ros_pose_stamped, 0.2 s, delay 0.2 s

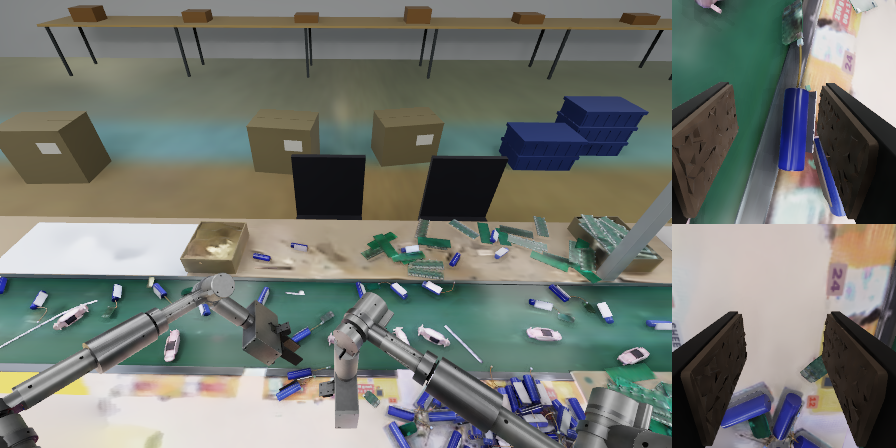R 369 -22 95, 2 0 -100, 100 1 2, 37. L 501 106 71, -10 -64 -76, -92 -23 32, 38. Base. Camera 83 0 890, 75 -1 -66, -1 -100 0
right_pose: {position: {x: 0.3692, y: -0.0215, z: 0.0946}, orientation: {x: 0.704, y: 0.710, z: 0.008, w: 0.005}}
right_gripper: {position: 0.0372}
left_pose: {position: {x: 0.5005, y: 0.1057, z: 0.0715}, orientation: {x: 0.770, y: -0.536, z: 0.150, w: 0.312}}
left_gripper: {position: 0.0384}
base: {forward: 0.0000, left: 0.0000, turn_left: 0.000}

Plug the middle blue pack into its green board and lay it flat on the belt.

right_pose: {position: {x: 0.3694, y: -0.0213, z: 0.0947}, orientation: {x: 0.704, y: 0.710, z: 0.008, w: 0.005}}
right_gripper: {position: 0.0373}
left_pose: {position: {x: 0.4953, y: 0.1044, z: 0.0710}, orientation: {x: 0.767, y: -0.541, z: 0.138, w: 0.316}}
left_gripper: {position: 0.0380}
